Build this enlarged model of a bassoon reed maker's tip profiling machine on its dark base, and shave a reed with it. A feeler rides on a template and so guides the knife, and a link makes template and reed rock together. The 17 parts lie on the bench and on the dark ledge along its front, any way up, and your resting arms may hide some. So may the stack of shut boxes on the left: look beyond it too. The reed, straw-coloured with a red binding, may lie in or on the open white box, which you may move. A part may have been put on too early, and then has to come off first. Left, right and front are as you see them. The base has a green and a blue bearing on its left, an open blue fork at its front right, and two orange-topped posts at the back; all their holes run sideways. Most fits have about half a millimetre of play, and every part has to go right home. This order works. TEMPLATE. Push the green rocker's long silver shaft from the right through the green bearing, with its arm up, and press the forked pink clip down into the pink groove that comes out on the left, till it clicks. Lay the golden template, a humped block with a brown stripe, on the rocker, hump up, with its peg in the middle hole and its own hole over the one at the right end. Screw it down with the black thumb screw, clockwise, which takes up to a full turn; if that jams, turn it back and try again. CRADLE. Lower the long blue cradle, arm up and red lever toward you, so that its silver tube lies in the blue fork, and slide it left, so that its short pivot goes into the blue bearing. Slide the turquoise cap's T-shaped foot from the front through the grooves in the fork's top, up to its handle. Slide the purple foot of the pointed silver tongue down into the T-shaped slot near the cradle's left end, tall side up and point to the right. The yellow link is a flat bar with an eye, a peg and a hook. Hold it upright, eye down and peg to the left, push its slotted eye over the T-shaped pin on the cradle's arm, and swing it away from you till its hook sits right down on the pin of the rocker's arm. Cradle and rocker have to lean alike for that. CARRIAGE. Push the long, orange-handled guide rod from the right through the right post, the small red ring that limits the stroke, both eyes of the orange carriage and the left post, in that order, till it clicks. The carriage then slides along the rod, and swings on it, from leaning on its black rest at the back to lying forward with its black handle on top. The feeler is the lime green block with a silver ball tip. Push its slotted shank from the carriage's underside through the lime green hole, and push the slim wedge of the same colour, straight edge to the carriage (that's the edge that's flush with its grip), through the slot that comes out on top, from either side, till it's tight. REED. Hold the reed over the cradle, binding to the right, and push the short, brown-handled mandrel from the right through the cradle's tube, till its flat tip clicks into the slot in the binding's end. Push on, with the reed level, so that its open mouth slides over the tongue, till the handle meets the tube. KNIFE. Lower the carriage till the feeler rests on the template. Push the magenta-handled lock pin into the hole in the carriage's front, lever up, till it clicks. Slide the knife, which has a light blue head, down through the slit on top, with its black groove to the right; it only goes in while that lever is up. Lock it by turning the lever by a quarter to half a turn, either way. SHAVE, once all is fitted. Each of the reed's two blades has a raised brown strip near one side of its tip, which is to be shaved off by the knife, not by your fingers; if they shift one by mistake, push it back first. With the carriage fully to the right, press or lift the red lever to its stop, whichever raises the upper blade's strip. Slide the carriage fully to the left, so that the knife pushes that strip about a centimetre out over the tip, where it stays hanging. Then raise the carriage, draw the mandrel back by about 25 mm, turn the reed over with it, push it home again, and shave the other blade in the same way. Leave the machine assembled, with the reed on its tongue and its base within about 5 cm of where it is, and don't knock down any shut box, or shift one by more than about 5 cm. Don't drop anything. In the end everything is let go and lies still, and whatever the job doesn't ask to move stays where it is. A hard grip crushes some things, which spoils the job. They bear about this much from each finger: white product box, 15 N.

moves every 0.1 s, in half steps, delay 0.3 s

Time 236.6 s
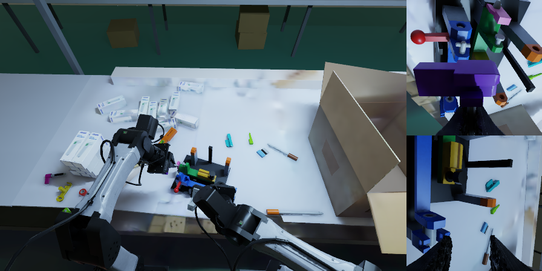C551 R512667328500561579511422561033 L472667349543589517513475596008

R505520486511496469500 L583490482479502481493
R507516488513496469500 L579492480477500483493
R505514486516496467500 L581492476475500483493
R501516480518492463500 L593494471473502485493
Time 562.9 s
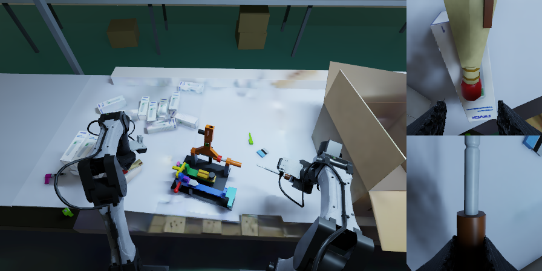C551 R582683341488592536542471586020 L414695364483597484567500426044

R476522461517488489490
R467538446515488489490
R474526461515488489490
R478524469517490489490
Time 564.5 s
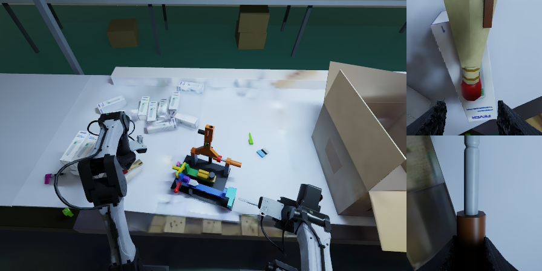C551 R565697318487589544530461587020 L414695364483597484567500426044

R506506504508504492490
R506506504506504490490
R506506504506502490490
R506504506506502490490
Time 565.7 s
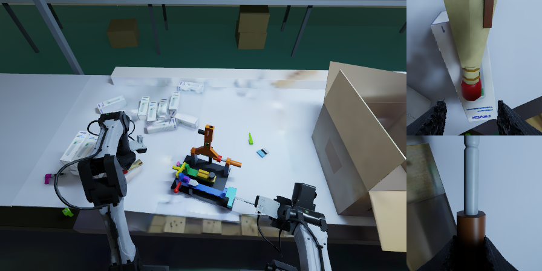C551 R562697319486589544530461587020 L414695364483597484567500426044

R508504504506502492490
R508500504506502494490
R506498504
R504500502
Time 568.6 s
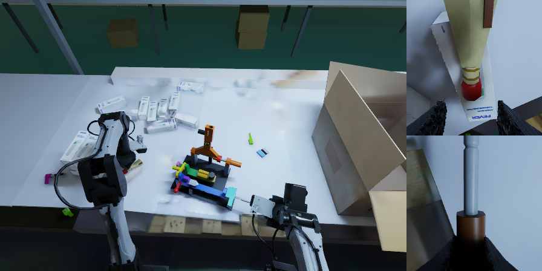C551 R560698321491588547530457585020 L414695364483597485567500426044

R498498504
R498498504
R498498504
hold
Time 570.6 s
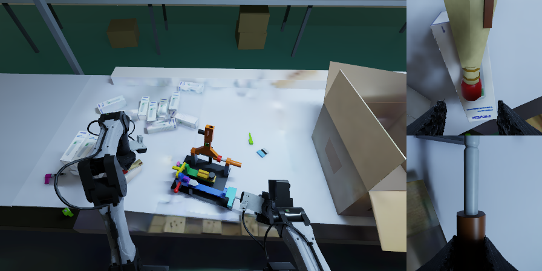C551 R551697324491588547528457586020 L414695364483597485567500426044

R486498505
R488498505
R488498505
R484498507
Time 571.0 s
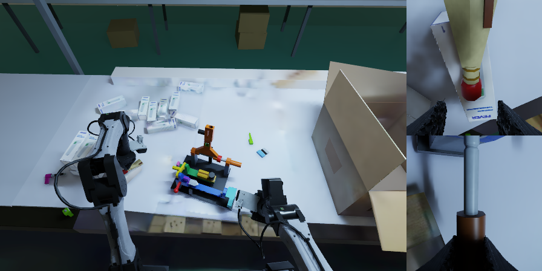C551 R548698325492588547529457586020 L414695364483597485567500426044

R482498509
R486498507
R488498507
R490498504
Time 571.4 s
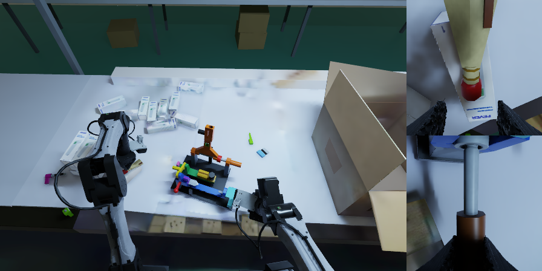C551 R546698326492588546529457586020 L414695364483597485567500426044

R492498504
R492498504
R492498504
R492498504
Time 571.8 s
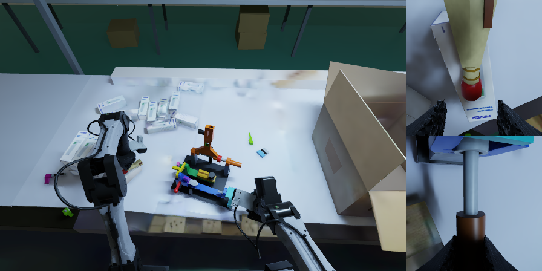C551 R545698326493588546530458586020 L414695364483597485567500426044

R492498504
R494498504
R496498502
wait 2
L498504500
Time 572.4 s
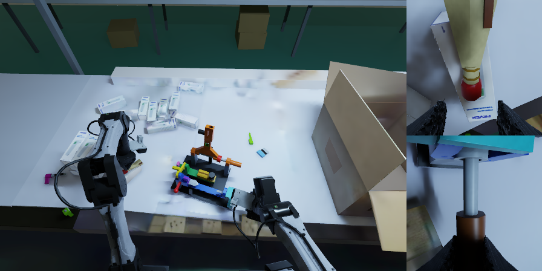C551 R544698327493588546529458586020 L414695364483597485567500426044

L498508498496500500500
L498512498496498500495
L498516498494498500495
L496518498492498500495
L496516498492496500500
L496516494492496500500
L496514490492496500500
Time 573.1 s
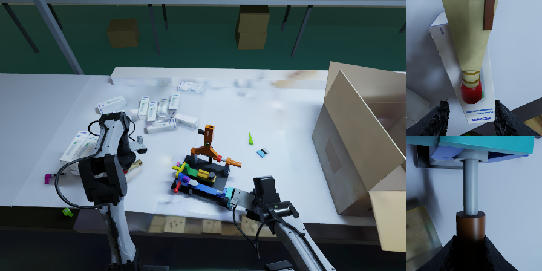C551 R544698327492588546529458586020 L413696364483597484567499426039

L495514486492496500500
L495518486494496500500
L495520486494496500500
L495524484494498500500
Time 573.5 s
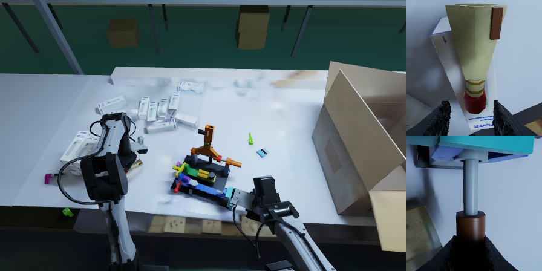C551 R544698327492588546529458586020 L413698365483597482567498426037

L495526484494498500500
L495528486
L493524488
L493524488
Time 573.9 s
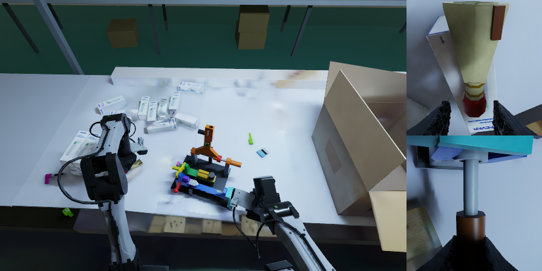C551 R544697327492588547529457586020 L413700365483597481568497426037

L496518490
L496512490
L498508492
L498508490
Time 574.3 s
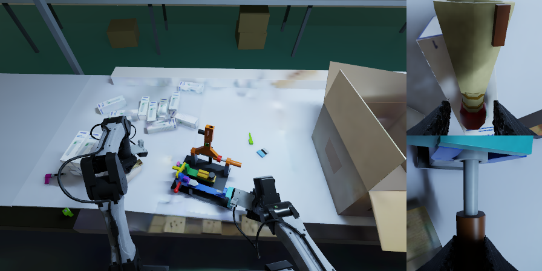C551 R544697327492588547529457586020 L413703364484597481568497427037

L497508488
L497508488
L498506490
L498500494
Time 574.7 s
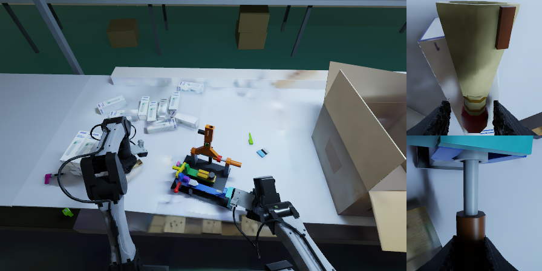C551 R544697327492588547529457586020 L412703364484597481568497427037

hold
hold
hold
hold
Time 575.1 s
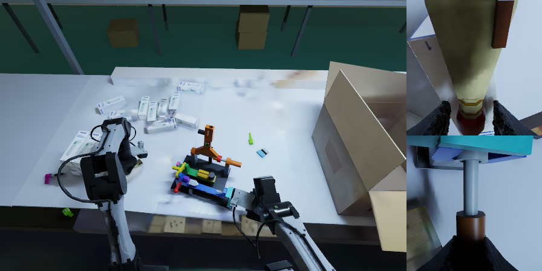C551 R544697327492588547529457586020 L412704363484597480568496427037

L498498498500500500463
L498498498500500500463
L500498498500500500481
L500498498500500502481
L500498498500500502481
hold
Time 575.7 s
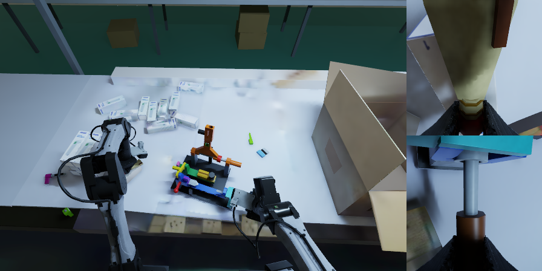C551 R544697327492588547529457586020 L412705363484597479568496427020

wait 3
R506500498496500502490 L500482500
R510500496492500502490 L500466500
R514502493490500502490 L514444503504492502490
R516500493488500501490 L530424509510484504490
R518500493486500501490 L553418515520472505490
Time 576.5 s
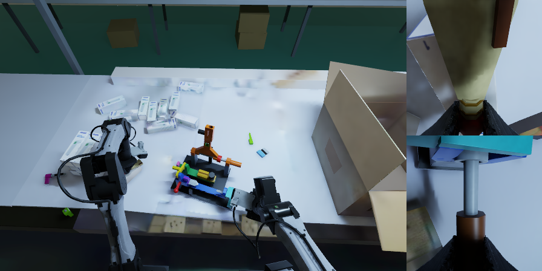C551 R544698326491588546530458586020 L412705363484597479568496427020

R522500493484500499490 L575416516526464505490
R518500495488500497490 L563426513524470503490
R518500495488500497490 L565428511526466499490
R520500493486500497490 L569432509528460497490
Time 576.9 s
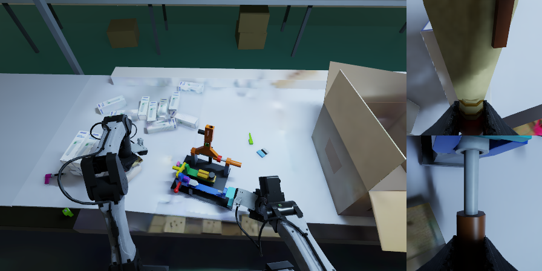C551 R546698326488589543532462587020 L415699364482597481574500433020

R518500495488500497490 L556444507524466495490
R518502493486500497490 L568440505526464493490
R520502493486500497490 L580440502528460491490
R518502495486500497490 L566452501521468489490
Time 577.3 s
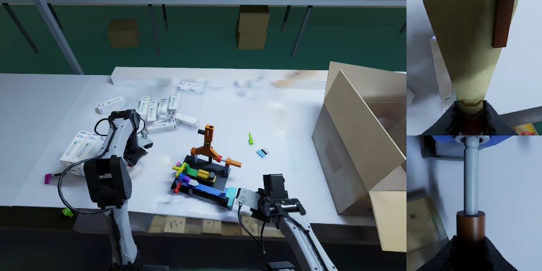C551 R547698325487591540532466588020 L423691366480597489583511445020

R514502495490500494490 L574448500525466487490
R510502498492500494490 L578444500527460485490
R510502498492502494490 L562452501523466485490
R510502498492502494490 L574448502527464483490
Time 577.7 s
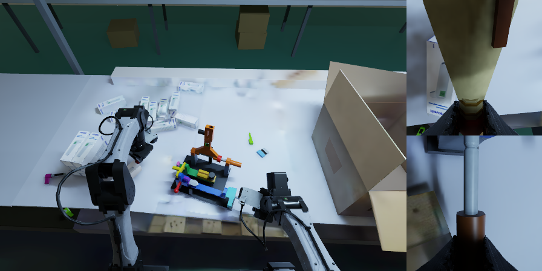C551 R549698324485592537532469590020 L432685366481598496590516459020

R510502498492502494490 L580448500529460479490
R510502498494502494490 L592446498531454476490
R510502498496502494490 L604442499533452472490
R510502498 L606446499531448470490
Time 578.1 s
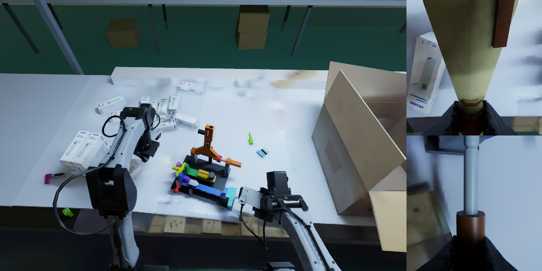C551 R549698324485592535532471590020 L440680365483599501596516475020

R510502498 L602454499529446469490
R508504498 L602462495524444467490
R506504500 L604466493522444465490
R506504500 L606470493520444463490
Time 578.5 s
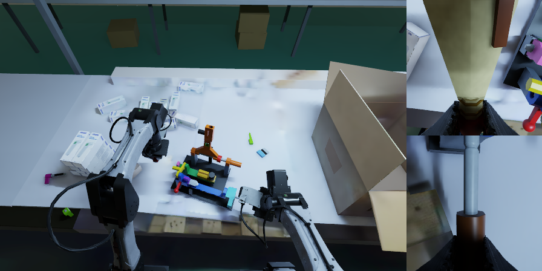C551 R549697324486593534532472591020 L453675362489599508599511497020

R504502500 L606472491518444461490
R504502500 L600478491514446463490
R504502500 L592480494512450465490
L580480498510458467490
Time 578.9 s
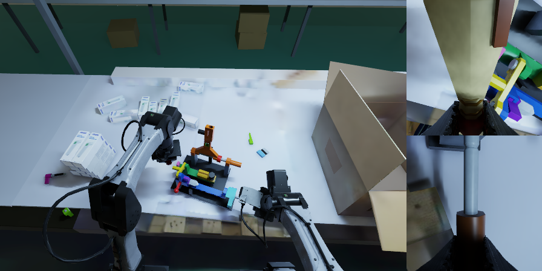C551 R549697324487593534532472591020 L466674358496599512597502523020

L558478503511470473490
L552478503509476476490
L548478504509480478490
L550478502509482478490
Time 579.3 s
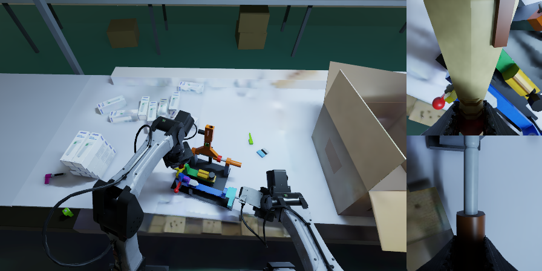C551 R549698324487593534532472591020 L476675355502599512590493543020

L550478502509486480490
L546476502509488480490
L544476504509488482490
L542478502509490482490
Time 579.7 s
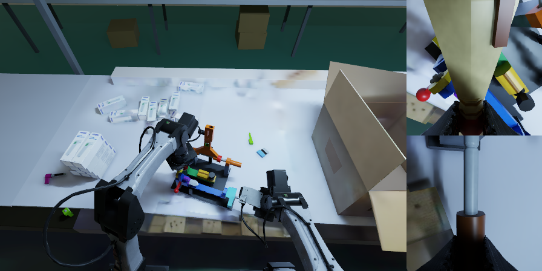C551 R549698324487593534532472591020 L480676353504599512584490553020

L544478502509490482490
L538476504509494484490
L534472508509496484490
L528472509509498484490
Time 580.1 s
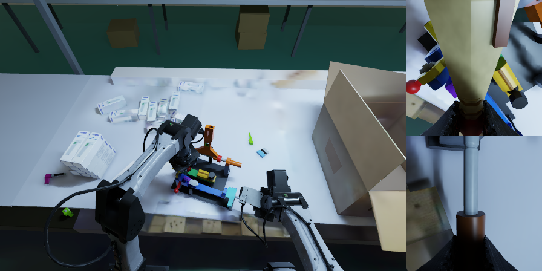C551 R550698324487593534532472591020 L483677352505599512581489558020

L529472511509500486490
L527472511509500486490
L527472511509500486490
L524472509509502488490
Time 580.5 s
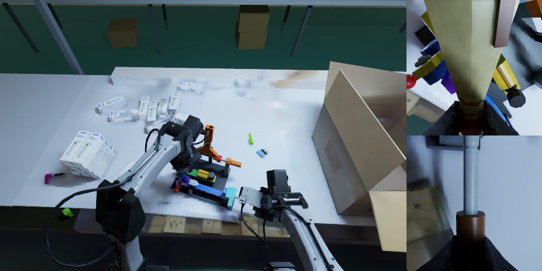C551 R550698324487593533532472591020 L484677352506599512579488560020

L518474509510502490490
L512480507508502494490
L506488508506500496490
L502496506
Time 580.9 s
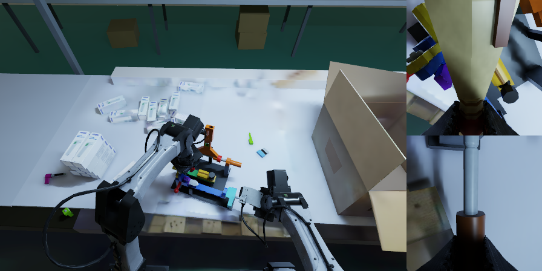C551 R550698324487593533532472591020 L486676352510599513578484560020

hold
hold
L525512489494486496490
L549524476490472490490
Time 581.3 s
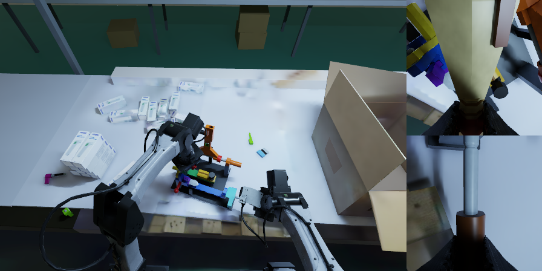C551 R550698324487593533532472591020 L487674353512598516578480559020

L547524476490474490490
L551536469486468491490
L550548464480460491490
L534550468480466495490
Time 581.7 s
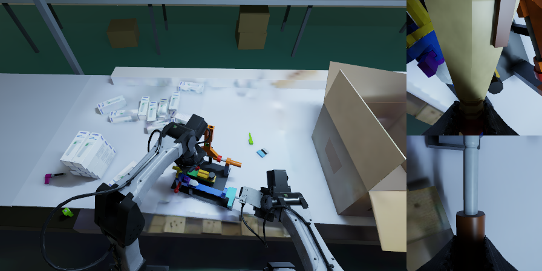C551 R550698324487593533532472591020 L492673351515598516574478564020

L542558460478464495490
L546564458476458495490
L534562462478464497490
L534562460478466499490
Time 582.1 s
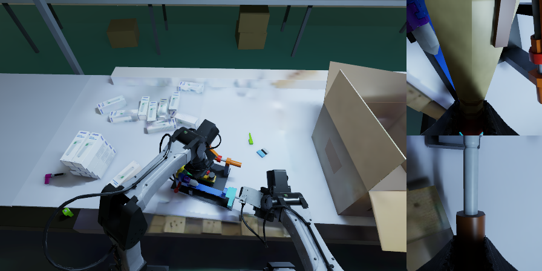C551 R550698324487593533532472591020 L501675347519597515562476575020

L528564465478466499490
L521560471478470503490
L519560471480474503490
L515562473480478505490
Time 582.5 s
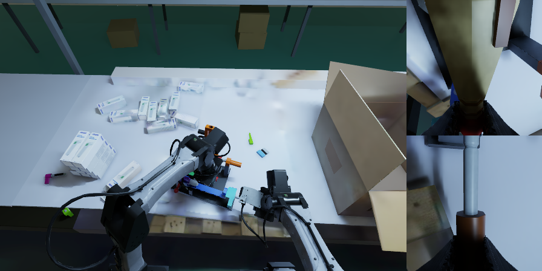C551 R550698324488593533532472591020 L508678341522597512549478585020

L507562478482484507490
L501568482482488509490
L495572488484492509490
L493574488485494511490
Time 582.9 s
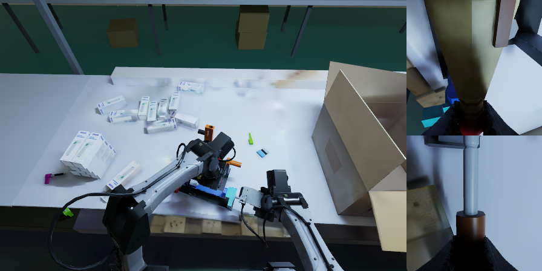C551 R550698324488593533532472591020 L512680338524596511538480591020

L493570488485496511490
L494566490487498511490
L491566488487498511490
L489564487487500513490
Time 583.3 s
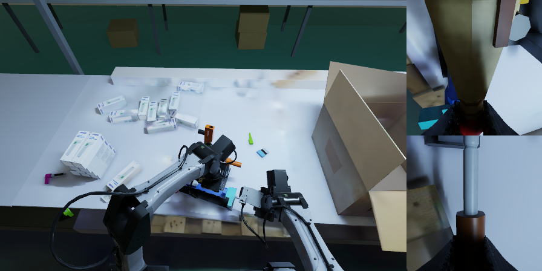C551 R550698324488593533532472591020 L513682338525596510534481592020

L489562487487500513490
L489560489487500513490
L487560489487500513490
L487562487487500513490
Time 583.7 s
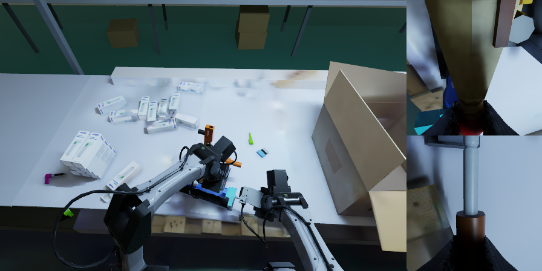C551 R550698324488593533532472591020 L513684338525596510533481593020

L487562487487500513490
L487562487487500513490
L487560487487500513490
L487560487487500513490
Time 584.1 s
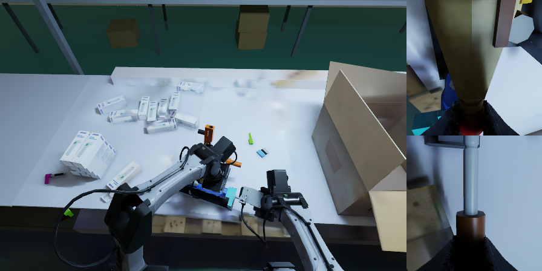C551 R550698324488593533532472591020 L514685338525596511533481593020

L485562487487500513490
L485560485487500513490
L485558485487500513490
L485556487487500513490
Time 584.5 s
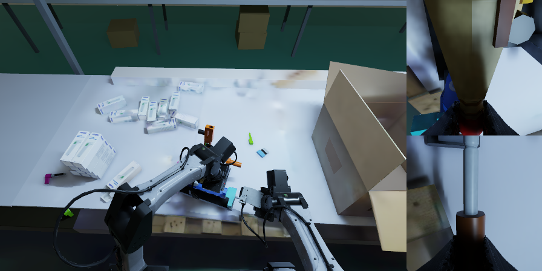C551 R550698324488593533532472591020 L514685338525596511533481593020

L487554487487500513490
L487548487489500513490
L492528490492500508490
L494508494
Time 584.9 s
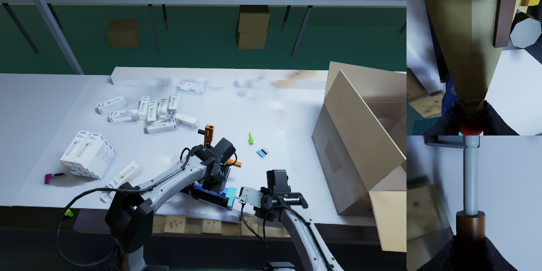C551 R550698324488593533532472591020 L513688338524597509533483593020

L498500498
hold
L500506500
L500512500500500498490
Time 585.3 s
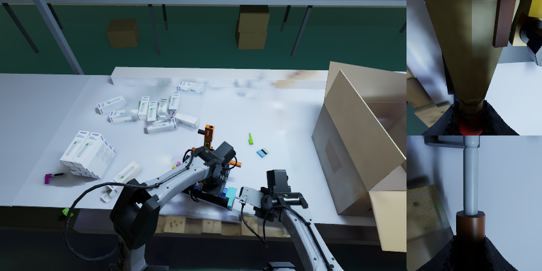C551 R550698324488593533532472591020 L512693337520598505534488593020

L500518502
L502520502498500498490
L504510506
L502510506
L502510506
L500512506
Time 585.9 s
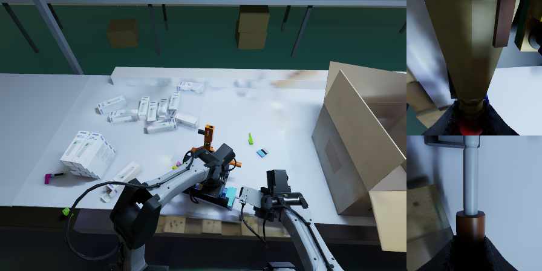C551 R550698324488593533532472591020 L512695336520598504534489593020

L500512504
L500512504
L500512504
L500512504
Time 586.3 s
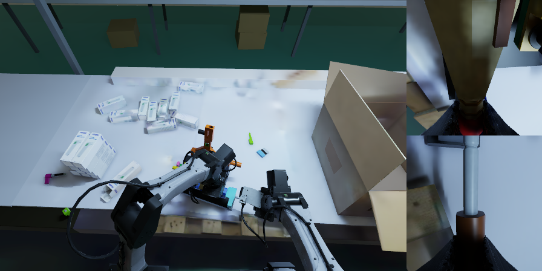C551 R550698324488593533532472591020 L512696336520598504534489593020

L500512504
L500510504
L500508504
L500506504
